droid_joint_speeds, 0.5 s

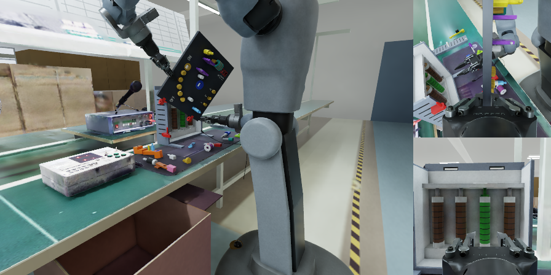R joints -44 41 -49 108 25 26 66, 454 -144 126, 100 9 0, 9 -100 0, 40. L joints 91 26 -57 -109 -58 -12 63, 366 146 333, -7 -69 -72, -90 35 -25, 14. Camera -273 801 309, 57 -79 -24, -81 -59 0

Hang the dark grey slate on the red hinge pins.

[0.00, 0.00, 0.00, 0.00, 0.00, 0.00, 0.00, 0.61, 0.02, 0.37, -0.27, -0.08, 0.27, -0.02, -0.04, 1.00]
